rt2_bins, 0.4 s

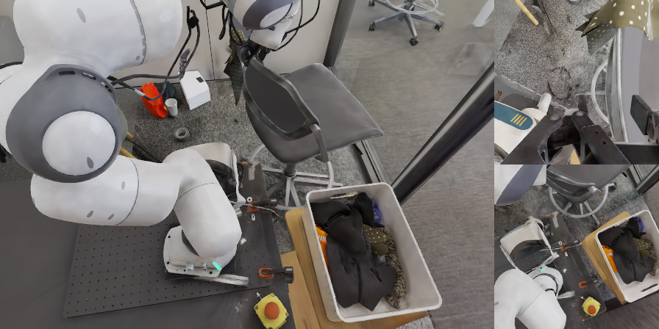R 160 398 532, -19 37 -91, 90 44 -1, 48. Camera 76 -287 1028, 5 56 -83, 100 -9 0

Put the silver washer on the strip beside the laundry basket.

0 151 54 130 130 129 171 138
